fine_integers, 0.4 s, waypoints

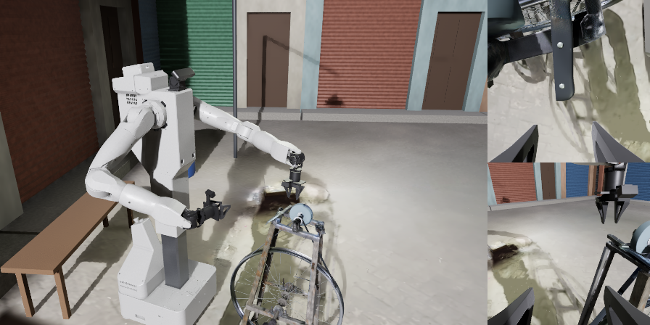R 506 -283 1039, 34 94 -1, 94 -34 0, 58. L 763 18 1001, -2 -10 -100, -97 22 0, 45. Base. Camera 1215 -1712 1840, -37 86 -34, 92 39 0
50564,-28310,103867,-14668,-10294,-14575,5848,76335,1832,100082,19063,-23950,933,4511,0,0,0

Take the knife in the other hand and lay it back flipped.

50497,-28278,103766,-14728,-10272,-14503,5990,77557,7134,102682,19345,-23766,942,4992,0,0,11
